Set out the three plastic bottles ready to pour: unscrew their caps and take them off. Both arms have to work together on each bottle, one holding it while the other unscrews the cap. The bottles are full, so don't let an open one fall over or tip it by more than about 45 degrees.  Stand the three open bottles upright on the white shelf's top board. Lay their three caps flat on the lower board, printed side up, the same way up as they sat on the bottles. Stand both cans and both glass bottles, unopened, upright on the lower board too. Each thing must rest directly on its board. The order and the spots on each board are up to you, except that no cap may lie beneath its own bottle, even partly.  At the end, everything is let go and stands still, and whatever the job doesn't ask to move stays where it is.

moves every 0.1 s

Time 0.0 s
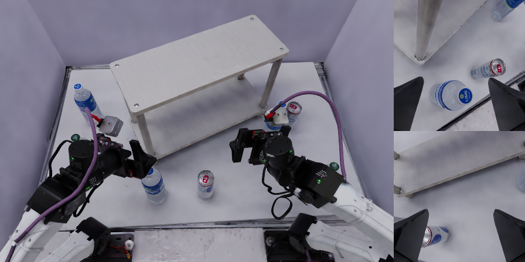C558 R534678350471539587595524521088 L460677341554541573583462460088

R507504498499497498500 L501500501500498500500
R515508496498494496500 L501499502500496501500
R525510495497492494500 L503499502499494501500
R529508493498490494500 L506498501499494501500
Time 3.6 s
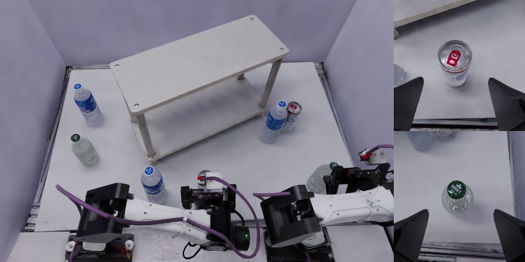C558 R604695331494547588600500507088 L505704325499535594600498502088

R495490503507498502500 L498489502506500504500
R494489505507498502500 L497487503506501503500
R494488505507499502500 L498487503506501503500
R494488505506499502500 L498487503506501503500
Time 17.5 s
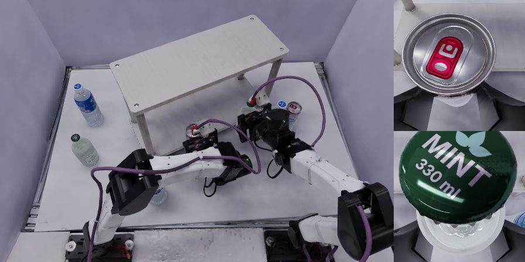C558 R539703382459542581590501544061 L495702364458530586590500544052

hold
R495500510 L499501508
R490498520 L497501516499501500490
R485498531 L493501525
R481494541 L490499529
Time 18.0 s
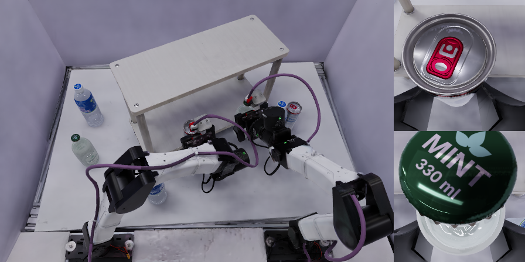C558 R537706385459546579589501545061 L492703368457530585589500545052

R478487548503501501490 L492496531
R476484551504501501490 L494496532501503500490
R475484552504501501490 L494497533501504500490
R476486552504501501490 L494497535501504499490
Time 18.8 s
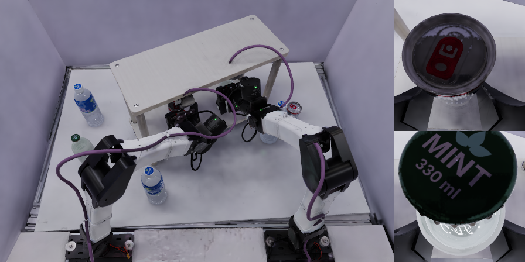C558 R524705411459544580589501545061 L479701388453528584588505547052

R485494531 L502498534500506495490
R486494531 L502499532500506495490
R484496532 L497499537500505494490
R486498529 L495500539500505494490
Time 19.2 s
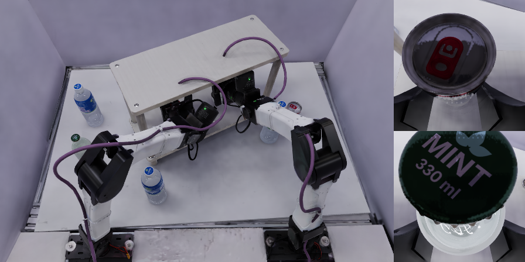C558 R520703420459542581589501545061 L474700396453528583588505548052

R488499526 L500502533500506494490
R489500524 L502505532500506495490
R490496521 L507508529501506495490
R491495521 L509510529501507495490
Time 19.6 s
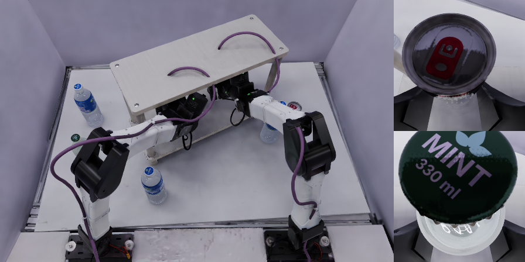C558 R517705426459543580589501545061 L468699403451528583587505549052

R494496516 L512511524501507495490
R496501510 L515516520500507495490
R499505506 L518518515500507495490
R499507505 L520521513500507495490
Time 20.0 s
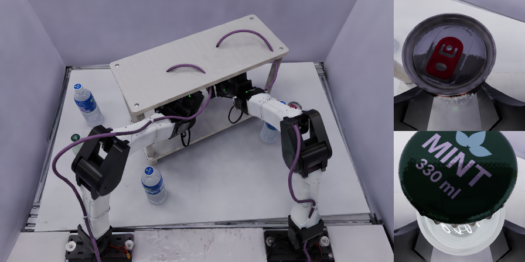C558 R516705428459543581589501545061 L467700406451528583587505549052

R499509505 L519522512500506495490
R499508505 L517521511500506495490
R499509504 L517522510500506495490
R499510504 L516522509501506495490
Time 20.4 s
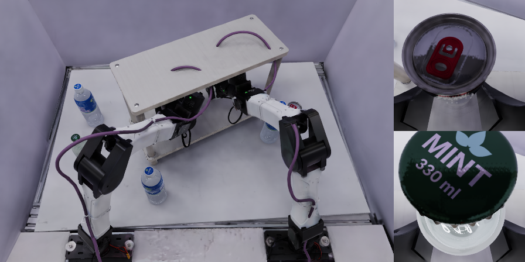C558 R516707428459544580589501545061 L468703407452528583587505549052

R499511504 L516522509501506495490
R499511503 L516520509500506495490
R500511502 L517516510500506495490
R500510502 L517514510500506495490
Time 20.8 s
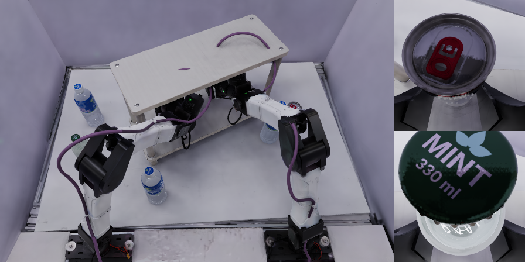C558 R516708429459543581589501545061 L467705406452528583587506549052

R500508502 L517513510501506495490
R500508502 L517513510501506495490
R500508502 L517513510501506495490
R500506501 L515512508500505495490
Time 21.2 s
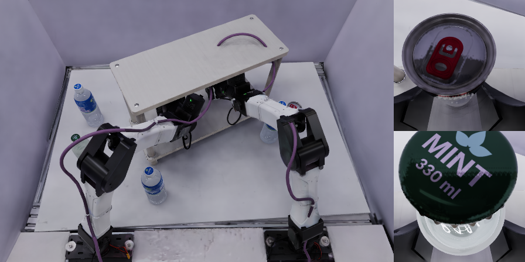C558 R516709429460543581590501544061 L469707408454529584588504547052

R500503500 L512507506500504496490
L508500504501503497490
L505498502501502498490
L503498501
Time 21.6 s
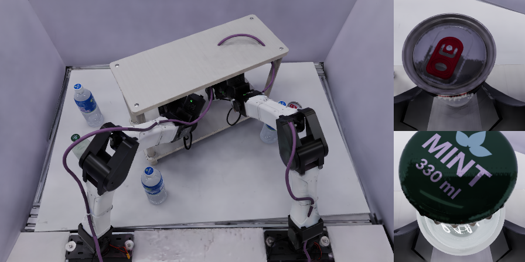C558 R516710429460544581590501544061 L471709409458531585590502544052

L501498500
hold
hold
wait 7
R500498500501499500523 L499499500500499500520
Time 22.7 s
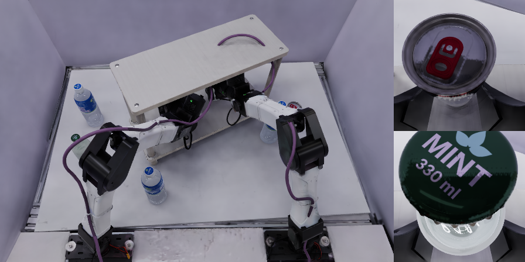C558 R516710429460544581590501544061 L472709409458531585590502544052

R500498500501499500522 L499499500500499500520
R500498500501499500521 L499499500500499500519
R503509494496500498500
R504516491493500497500
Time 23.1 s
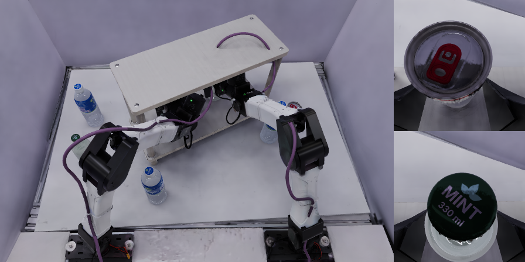C558 R515705432459536584590500544081 L471708409457530585589501545071

R504518491492500497500 L500502499
R504518491492499497500 L500502499
R504518491492500497500 L500502499
R504515493494500497500 L500502499
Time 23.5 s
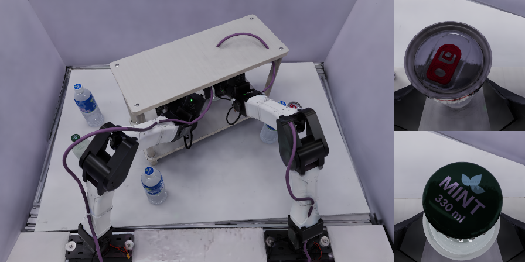C558 R515707431459539582590500544081 L471708409457530585589501545071

R503511495495500498500 L500503499
R502508496497500499500 L501502499
R501505498 L501502499
R501502500
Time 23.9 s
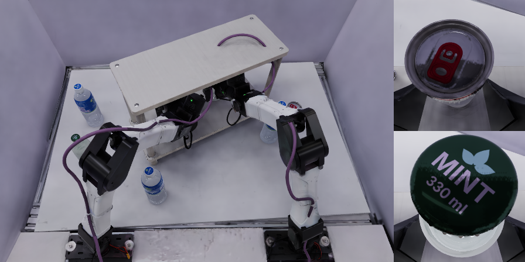C558 R516710429460543581590501544081 L471708409457530585589502545071

hold
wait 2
R504498494 L503501491
R507496487501500500500 L506500481500499500500
R512493477 L511499469
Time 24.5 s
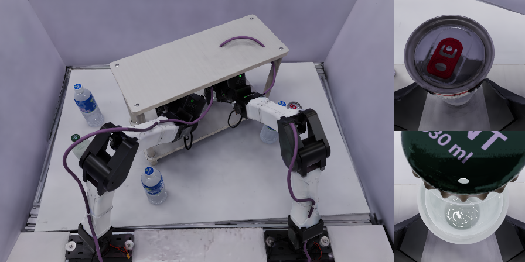C558 R517712426460545580590501544081 L472709408457531585589501545071

R515485474504500502500 L514496459
R515480472507503503500 L513493452499501503500
R513479473509505503500 L508492450497502505500
R510482480508506504500 L501495457497502506500
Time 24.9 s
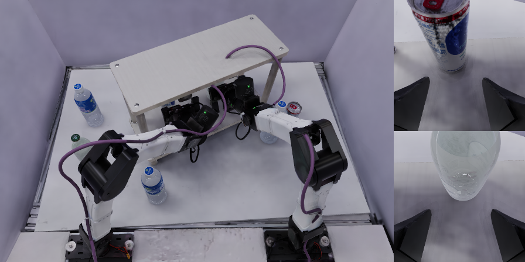C558 R522709415460544580590501544081 L480707397461532586591501541071

R499487479510510505500 L498498458495506509500
R487491475511514506500 L495501456493510512500
R483495477510514505500 L493502461493510512500
R493491475510517505500 L495498462493512513500
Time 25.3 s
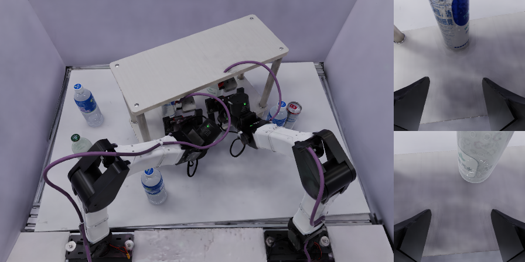C558 R518709403465539585593500538081 L482706384467534588594509532071

R509485477510521505500 L496498463491514514500
R516485479509521504500 L495502467491513514500
R520479478509522503500 L495500467489515514500
R522478478508522503500 L495498468489516515500
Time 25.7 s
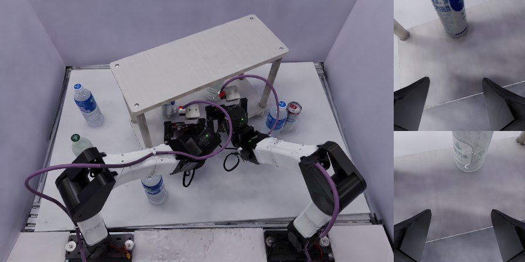C558 R520706395477533591597500525081 L483704376475537590596517521071

R525483479506520502500 L494499471489515515500
R528479480506520502500 L495495472489515515500
R531478481505520501500 L495494473489515515500
R530480481504519499500 L495494474488515515500
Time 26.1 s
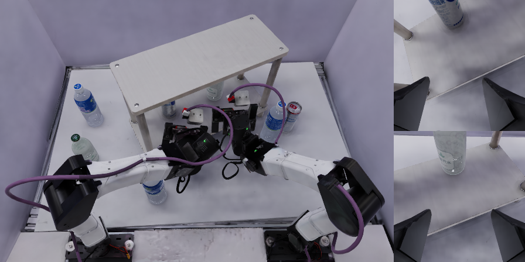C558 R527696387492523597600502508081 L483700368484543589596528504071

R536474481505520499500 L498484473488517516500
R543470482506521498500 L501475473487519517500
R549476485505522497500 L506467473488519516500
R551482489505521496500 L507465473489518515500
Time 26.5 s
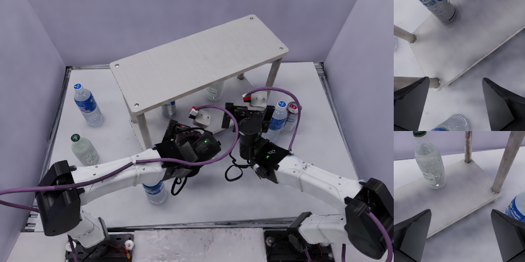C558 R537683382507513599600506492081 L486692361493550586592537486071

R547493493503519495500 L504472475490516514500
R548502496501518493500 L503476474491515514500
R546504499500518493500 L503478475492514512500
R542503500500516493500 L504477477493513510500
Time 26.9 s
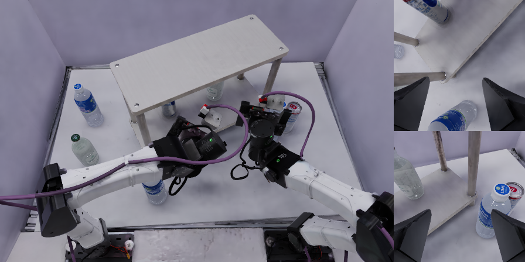C558 R550680380522509597597505478081 L490683355501555583586543471071

R532502500500513494500 L503483482495510509500
R527503501500510495500 L501488485495508509500
R522503501500509495500 L501492487496507508500
R521504502500508495500 L502495488496507508500
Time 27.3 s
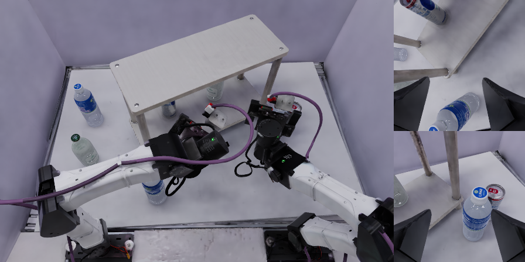C558 R557680379530508595595503470081 L491676350505558581582544464071

R517504502500507496500 L503498490497506508500
R516504502500507496500 L503500492497506508500
R514503502500507496500 L503500493497505507500
R514503502499506496500 L503499493498505506500
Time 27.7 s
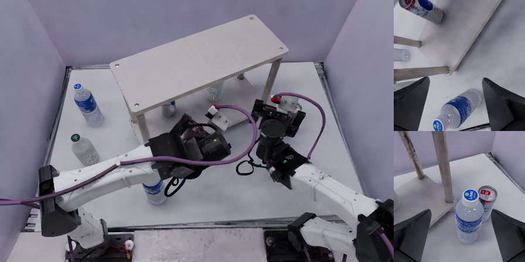C558 R560680379534506594594502466081 L492675349506559580580545460071

R514503501499506497500 L504498493498505506500
R512504501499506497500 L504500494498505505500
R508505501499504497500 L503503496498504505500
R506506502498504497500 L502505498499503505500
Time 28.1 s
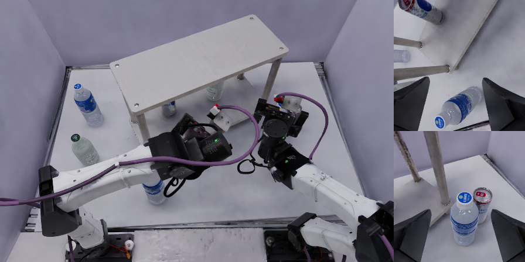C558 R563679379536505593593502464081 L492673347507560579578546458071

R505506502498503497500 L502505498499503505500
R504505502498503497500 L502505499499502504500
R504505502498503497500 L502505499499502504500
R503505502498503497500 L502504499499502503500
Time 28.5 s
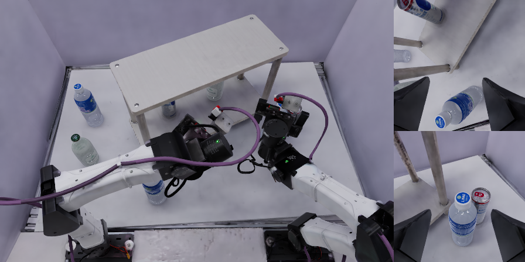C558 R564679379537505593593501463081 L492674347507561579577547457071

R502506502498502498500 L501502499
R501505502
hold
hold
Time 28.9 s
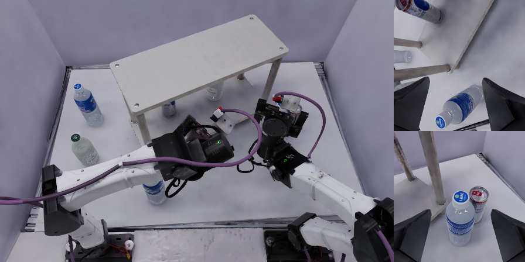C558 R564680379539506592592499461081 L493674347507562578575549455071

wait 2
R499507503502499501507
R499514506504499503507
R500527509504499503505
R500534511504498503500
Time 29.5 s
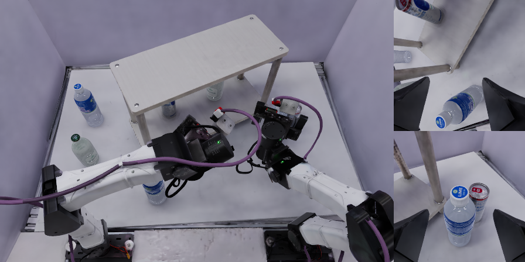C558 R565685380540505591591500460088 L493674347507562578575549455071

R500536513505497503500
R499535514506496503500
R497522512506496503500
R497520513506496503500
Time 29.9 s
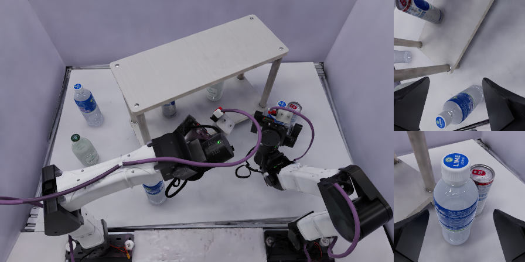C558 R568702383542507591591498458088 L493674347507562578575549455071

R497516513505496503500
R499520512504496502500
R499521510502496501500
R497515510503496501500
